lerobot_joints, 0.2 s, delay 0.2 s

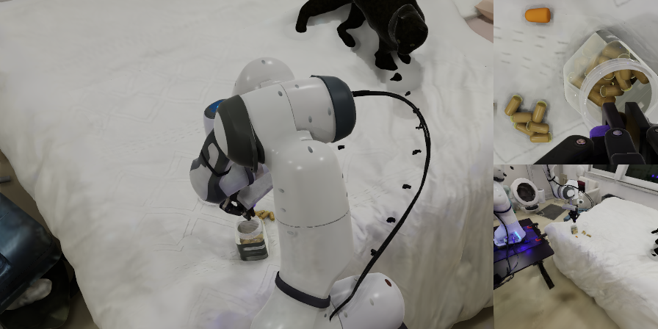R joints -1 24 -8 -129 -17 153 -13, 535 -110 142, 1 -19 -98, -33 93 -18, 9. Camera -607 420 1454, 67 -31 -68, -42 -91 0
{"j1.pos": -1.2, "j2.pos": 24.1, "j3.pos": -8.1, "j4.pos": -128.9, "j5.pos": -17.3, "j6.pos": 153.0, "j7.pos": -13.0, "grip.pos": 10}

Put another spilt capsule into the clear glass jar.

{"j1.pos": -0.8, "j2.pos": 29.3, "j3.pos": -8.9, "j4.pos": -129.1, "j5.pos": -18.6, "j6.pos": 158.6, "j7.pos": -11.1, "grip.pos": 3}
